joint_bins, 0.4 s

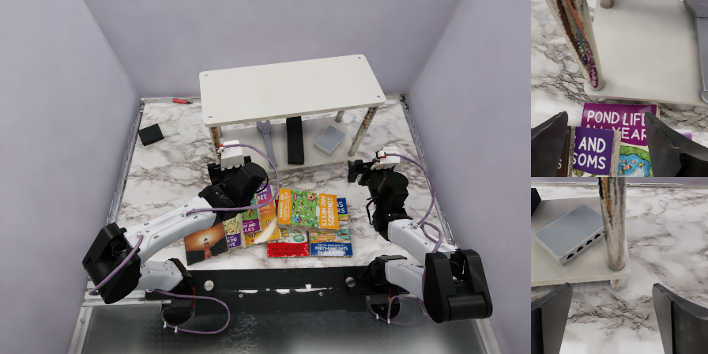R joints 3 64 16 42 0 0, 345 -282 146, 99 7 -12, 7 -100 0, 78. L joints -50 75 50 -17 -55 -37, 304 142 173, 90 21 -39, 23 -97 0, 70. Camera -146 52 945, 49 -2 -87, -3 -100 0

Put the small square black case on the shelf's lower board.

128 128 128 128 128 128 227 148 103 108 124 137 133 254
